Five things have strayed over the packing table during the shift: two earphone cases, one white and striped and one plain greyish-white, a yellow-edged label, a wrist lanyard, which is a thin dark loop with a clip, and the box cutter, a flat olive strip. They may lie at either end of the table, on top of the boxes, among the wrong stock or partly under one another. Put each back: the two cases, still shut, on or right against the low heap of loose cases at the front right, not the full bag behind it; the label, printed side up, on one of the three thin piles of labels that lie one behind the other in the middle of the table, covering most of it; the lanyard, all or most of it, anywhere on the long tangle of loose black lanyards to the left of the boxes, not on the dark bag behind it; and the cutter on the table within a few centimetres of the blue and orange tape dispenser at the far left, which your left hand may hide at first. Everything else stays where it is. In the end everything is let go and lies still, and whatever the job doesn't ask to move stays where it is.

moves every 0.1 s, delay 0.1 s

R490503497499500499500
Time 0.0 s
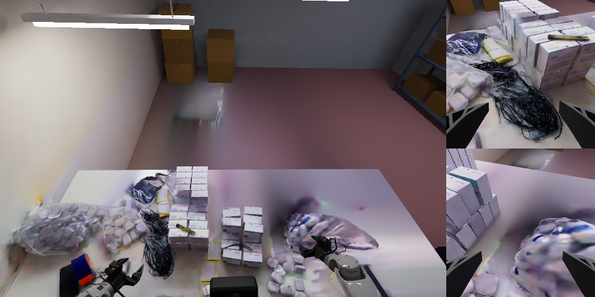C545 R612776357468561573592502539089e627706237 L404771328527558577594500467090e442754226

R480506495497500499500
R460511489494500499500
R447514486493500498500
R436516483492499498500
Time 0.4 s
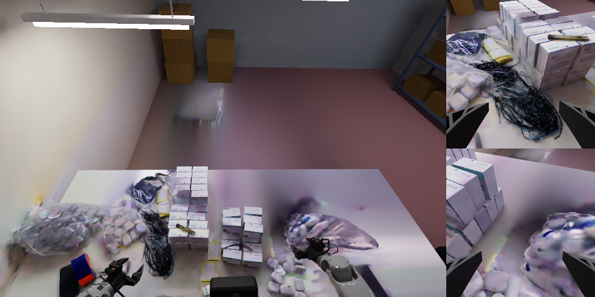C545 R600780353472567569593501537089e627706238 L404771328527558577594500467090e442754226

R435517483492500498500
R433516483492499498500
R433516482492499499500
R433516482492498498500
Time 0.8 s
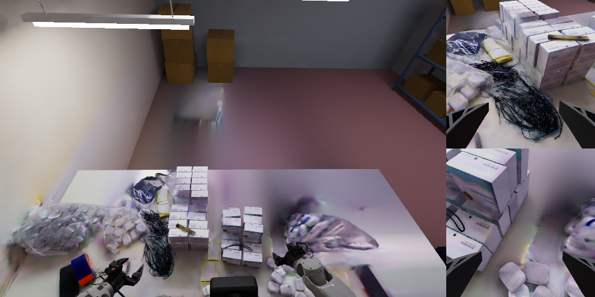C545 R575787345477575562594501534089e630704251 L404771328527558577594500467090e442754226

R434517480491498498500
R435517478491498497500
R438519476490497495500
R433521473490496495500e446496630
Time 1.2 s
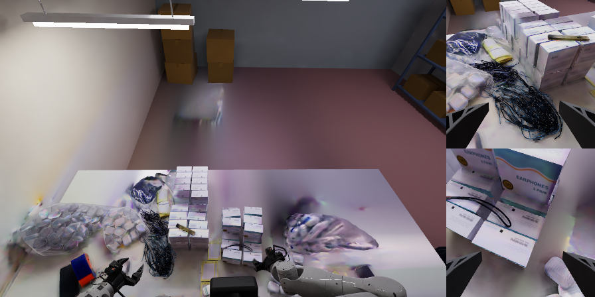C545 R553794338482583553595501531089e626698289 L404771328527558577594500467090e442754226

R426519473490495497500e437523598
R430517476491497498500
R434515479492498498500
R435516477492498499500
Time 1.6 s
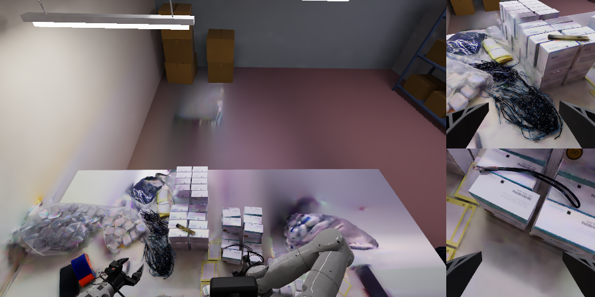C545 R527802327486590541594499533089e601705323 L404771328527558577594500467090e442754226

R436515478493499499500
R438515478492500498500
R438515479492500498500
R447512482494500499500
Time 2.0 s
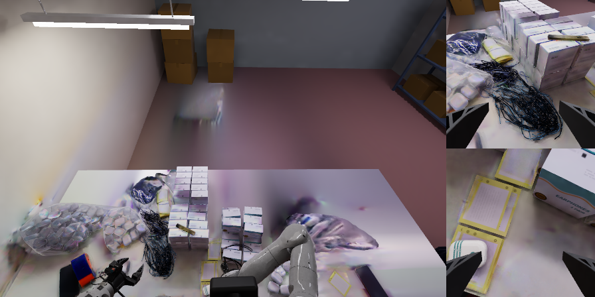C545 R503808317490595530594500533089e576716332 L404771328527558577594500467090e442754226

R456510484495500499500e450508504
R470508489496500499500e462498504
R479505495
R491503498
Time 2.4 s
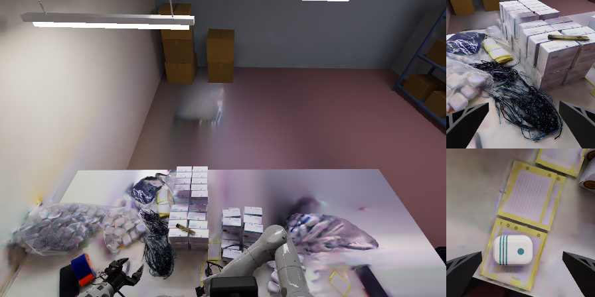C545 R490811311491596525594500533089e561720333 L404771328527558577594500467090e442754226

R497501499
hold
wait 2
R499510500
R497520500499501500500
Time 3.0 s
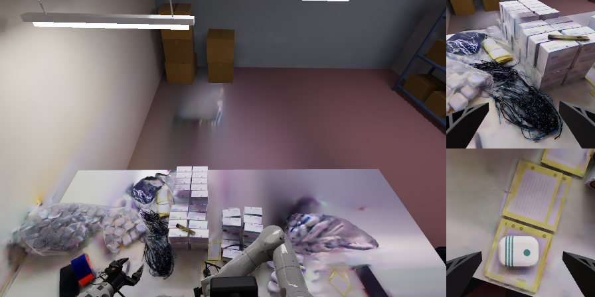C545 R489813311491596525594500533089e558722332 L404771328527558577594500467090e442754226

R498527499
R497529500e488509496
R499524500e489506497
R500517501
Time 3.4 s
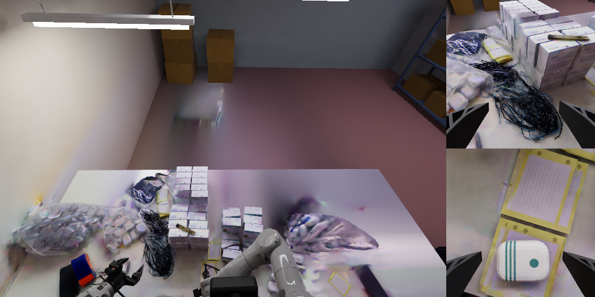C545 R488823311491597524595501532089e556725331 L404771328527558577594500467090e442754226

R500509501500501499460
R500503500500500500460
R500500499500500500460
R500500499500500500460
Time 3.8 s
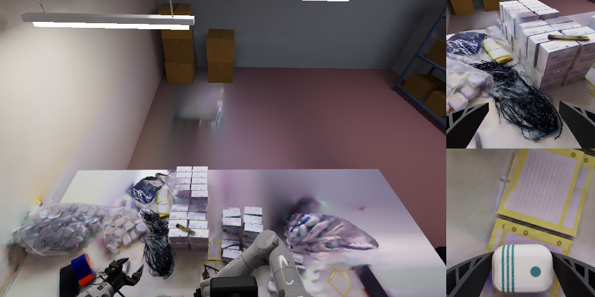C545 R488825311492597524595500532060e555726330 L404771328527558577594500467090e442754226

R500500500500500500460
R500500500500500500460
R501487500
R501474500
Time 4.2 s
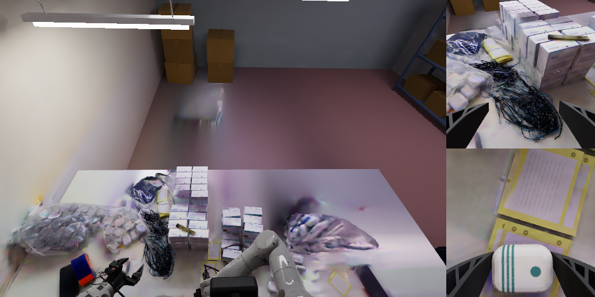C545 R489824311492597524595500532060e556725331 L404771328527558577594500467090e442754226

R502466501
R506464501
R504478501e504482507
R501492501e499490503
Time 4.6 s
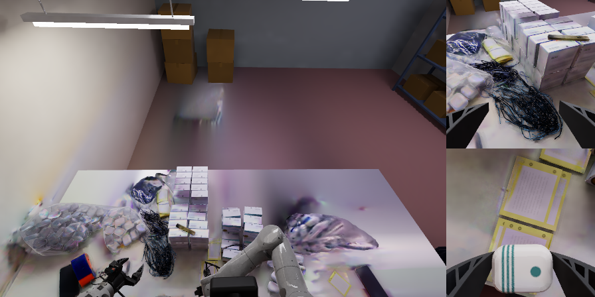C545 R490812311492597524595500531060e558719333 L404771328527558577594500467090e442754226

hold
hold
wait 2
R511499500
R523499501500501500490
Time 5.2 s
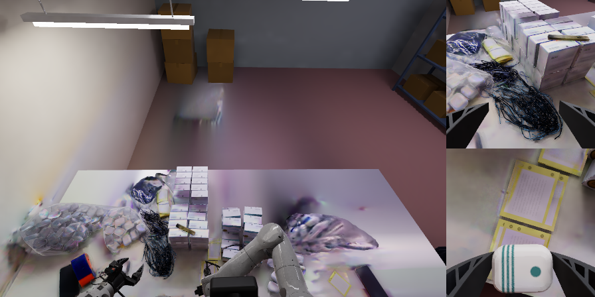C545 R491811311491597524595500532060e561716334 L404771328527558577594500467090e442754226

R543498502500503500490
R557497502500504500490
R566497501500505499490e553476496
R568496501500505499490e556474490
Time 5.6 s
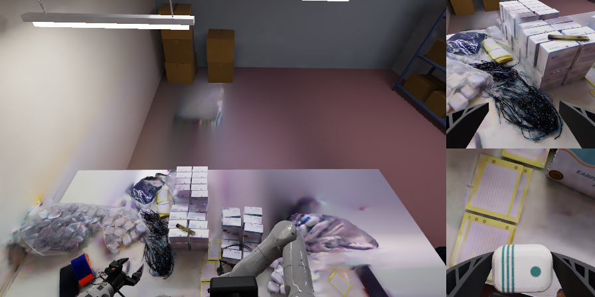C545 R512810313492597525596501527060e577711333 L404771328527558577594500467090e442754226

R569496501500505499490
R569496501500505499490
R569496500499505499490
R569496500499505500490
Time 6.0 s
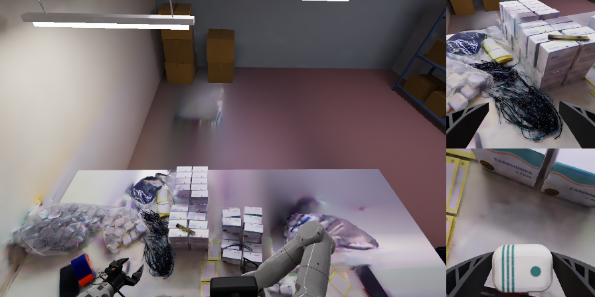C545 R538809315494596526598500522060e600699324 L404771328527558577594500467090e442754226

R569496501500506500490
R570496500500507499490
R569496500500507499490e552480415
R568496500500506500490e538479416
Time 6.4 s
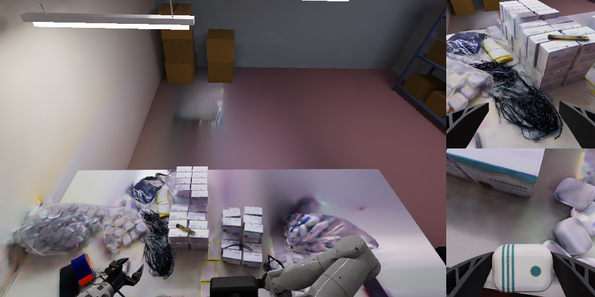C545 R566807317496596526599499517060e621686304 L404771328527558577594500467090e442754226

R566499500500507501490
R571501501500507499490
R575506502500506497490
R571510501499505497490
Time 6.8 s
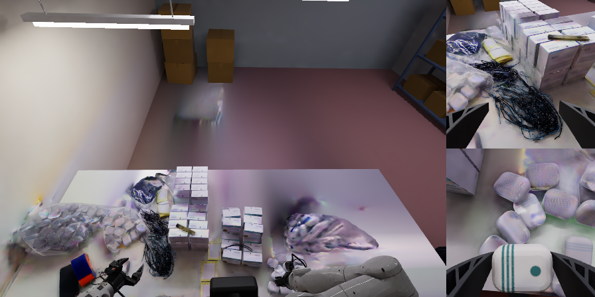C545 R591807318496596526600502508060e627676288 L404771328527558577594500467090e442754226

R555517500499505498490
R541521501500504498490
R521521500
R511519499
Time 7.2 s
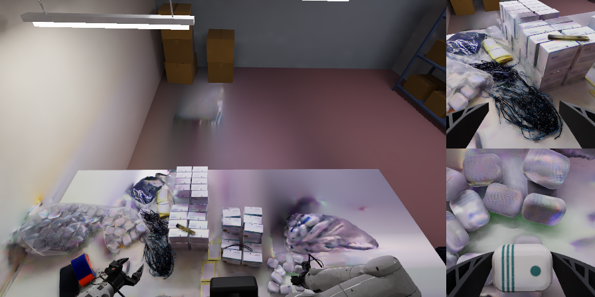C545 R608815319500597526600500503060e627676287 L404771328527558577594500467090e442754226

R503515501
R501514500
R500508501500501500514
R501503500500501500511
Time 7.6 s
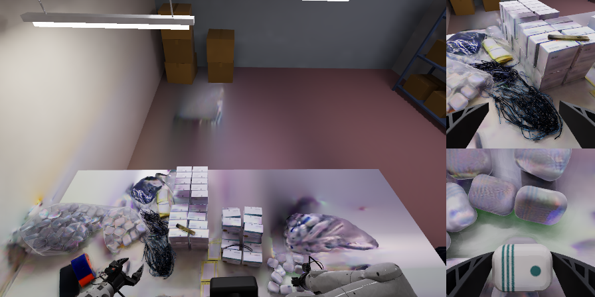C545 R609820319499597526600500503061e630682286 L404771328527558577594500467090e442754226

R501500501500500500509
hold
hold
hold
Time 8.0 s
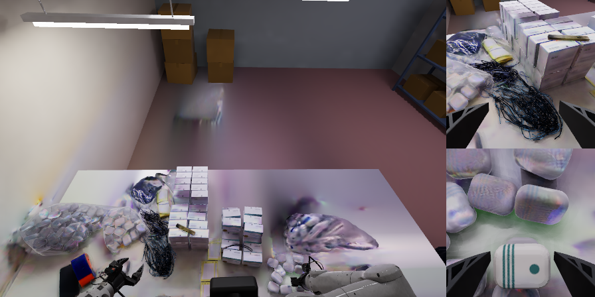C545 R609820319499597526600500503070e629680286 L404771328527558577594500467090e441754226

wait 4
R501488500500501500500 L494508502498498501500
R501477500 L488516504496496501500
R521467503500514499493 L478530507493492502495e487493497
R540463504500527500493 L470539510491489503495e483493499
R556470508501530499482 L468548508488489502493
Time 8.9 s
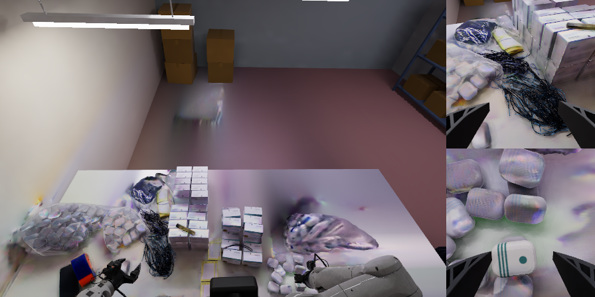C545 R614810320502597525599501487066e626672287 L396780330518564575597500476087e439753227

R564479509500530498486 L466549510488488502495
R567487509500529498479 L466546513489488502493
R567490510501528499485 L467543513490489501495
R557495508501524499483 L472536512491490500495
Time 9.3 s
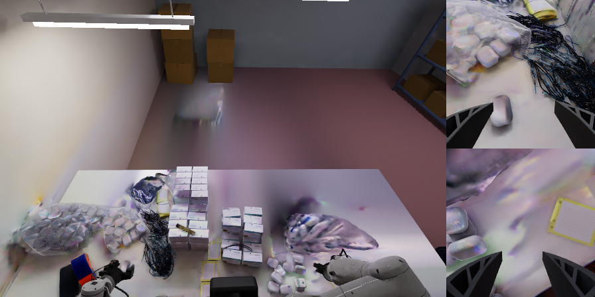C545 R638802324513597521584500446042e624665284 L382800333504577564600500494079e433754232

R549497507501519499490 L477530510493492500500
R532498505500513500491 L484520508495495500500
R523498504500509499495 L489514506496496500500
R510500503501505500500 L494505504
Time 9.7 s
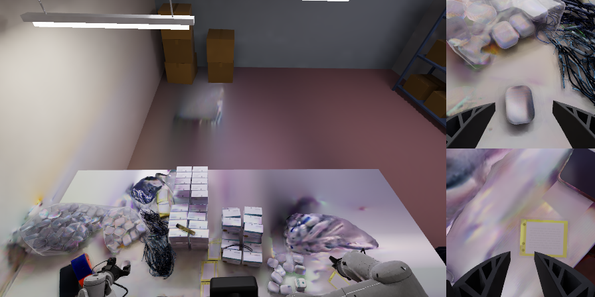C545 R656801327519597517569500427026e626668283 L373811336498583556600499504075e429756240

R503501500 L498501502
hold
hold
hold
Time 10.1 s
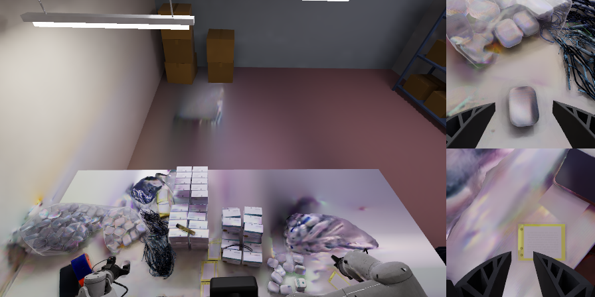C545 R657801327519597518567500425025e627669282 L372812336497583556600500505075e429756242

hold
L500510502500498500500
L501521504500495500500
L504529506500495499500
L504530507501496499500
L503524506
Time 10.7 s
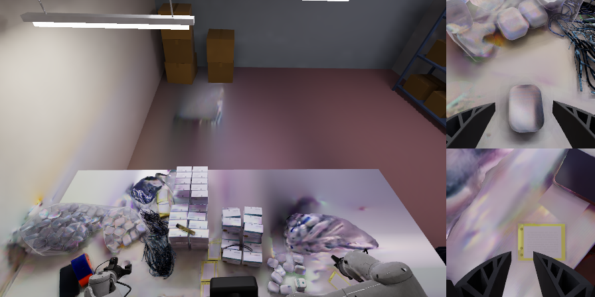C545 R657801327519597518567500425025e627669282 L372822338493583555599500512075e431758245

L503517505
L501508503500499500460
L501503501500500500460
L502501500500500500460
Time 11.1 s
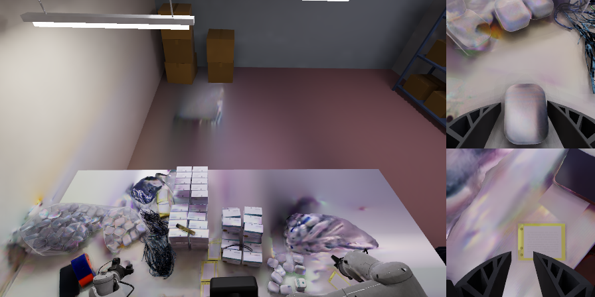C545 R657801327519597518567500425025e627669282 L372826339493583555599500513045e433760247

L502500501500500500460
L501500500500500500460
L501500500500500500460
L502487500
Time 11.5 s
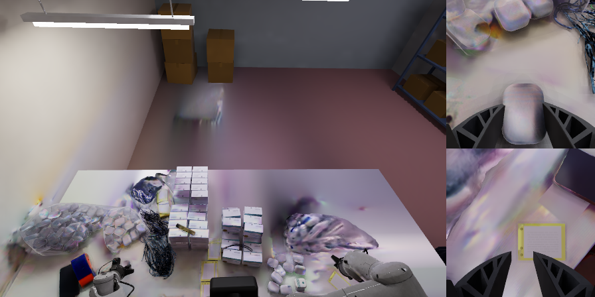C545 R657801327519597518567500425025e627669282 L372826339493583555599500513045e433760247

L502474500
L503466500
L504464499
L503477500
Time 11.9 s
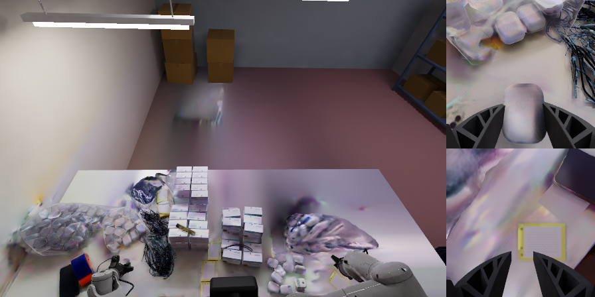C545 R657801327519597518567500425025e627669282 L375814339493583555599499513045e432759245

L500492499
L500500498
L499499499
hold
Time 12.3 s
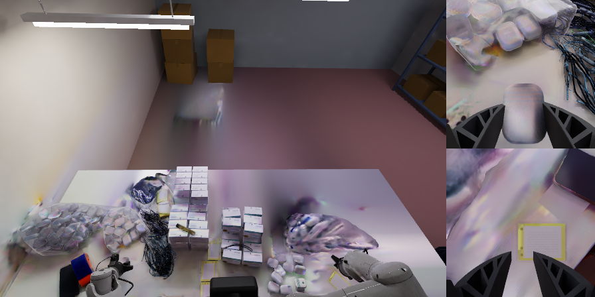C545 R657801327519597518567500425025e627669282 L375812339493583555599500513045e431758243

hold
L511497497500506499490
L522494495500513499490
L539491491499523499490
L553489487499530498490
L559488484498534498490
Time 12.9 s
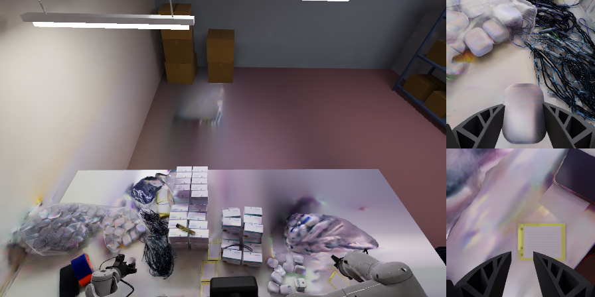C545 R657801327519597518567500425025e627669282 L390808337512582555598497483045e428754237

L561488483497534498490
L561487483497535498490
L562487484497535498490
L561487484497535499490e465473505
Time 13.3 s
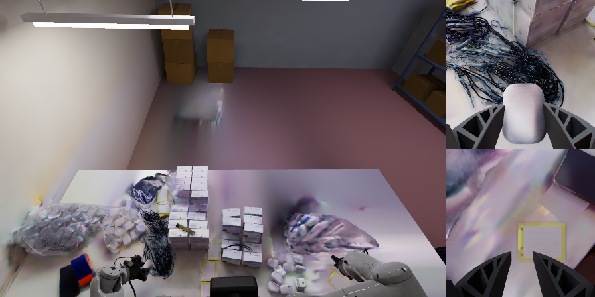C545 R657801327519597518567500425025e627669282 L416803332540583539578492438045e419746234

L562486485497536499490e461470513
L561488482496536500490
L562486484496536500490
L563485489498533500490e470480543
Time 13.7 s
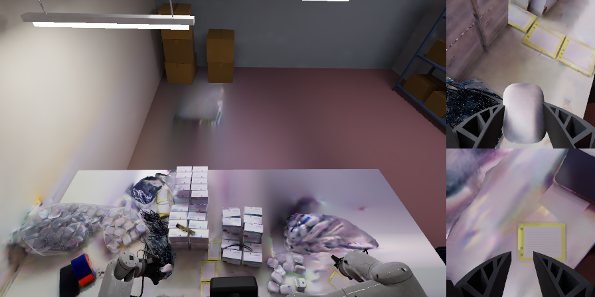C545 R657801327519597518567500425025e627669282 L443797325555583510538486408045e406738242

L563486492499531500490e474480551
L561489491499528501490
L563489495500525501490
L566490500502520500490
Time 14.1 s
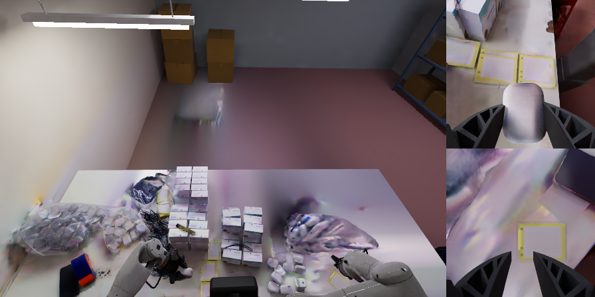C545 R657801327519597518567500425025e627669282 L468794321554583484500482402045e401736260

L569490503502517499490e520518554
L570492504502513499490e525517553
L568495507504510499490
L570498507504505498490
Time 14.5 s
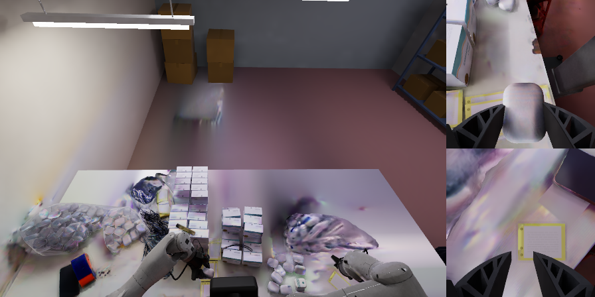C545 R657801327519597518567500425025e627669282 L495792323550583477481484403045e410744279

L570500506503502498490
L570501506503500498490e540512535
L570502507504499498490e541508533
L568503508504499499490
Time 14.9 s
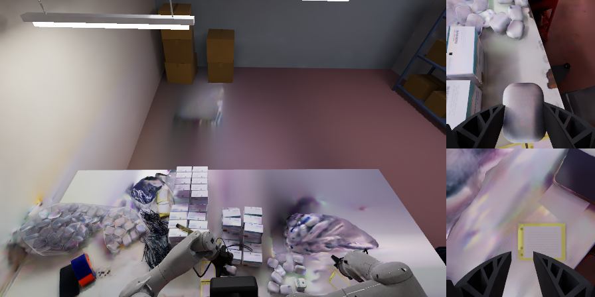C545 R657801327519597518567500425025e627669282 L519793326552583480482488402045e424750291

L569503507503498499490
L570503506503498498490
L570503505503498498490
L569503505503497499490
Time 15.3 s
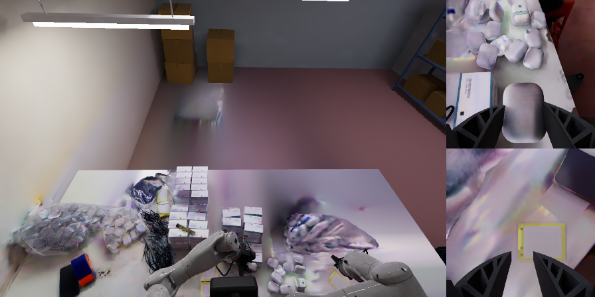C545 R657801327519597518567500425025e627669282 L549796330553583486486493401045e448754300

L570503505503498499490
L569506504503498498490
L569510504503498498490
L562521503502498499490
